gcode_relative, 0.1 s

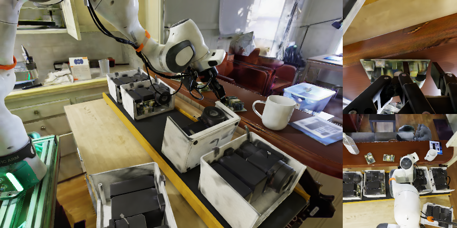R 767 -10 183, 56 -8 -83, 14 99 0, 37. Camera 313 -607 496, 32 81 -49, 94 -35 3

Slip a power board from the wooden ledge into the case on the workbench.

G91 G1 X0.3 Y-0.1 Z-0.3 A0.0 B0.0 C0.0 S36.9
